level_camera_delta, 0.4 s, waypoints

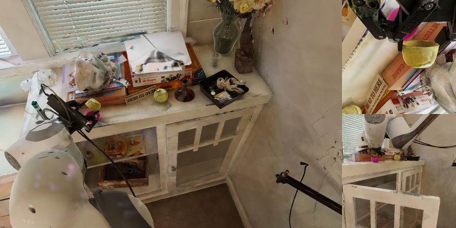R -321 675 575, 32 36 87, -75 -46 47, 58. Camera 747, 0 78 63, 100 0 0

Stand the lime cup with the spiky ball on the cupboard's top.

R506499500500500499460
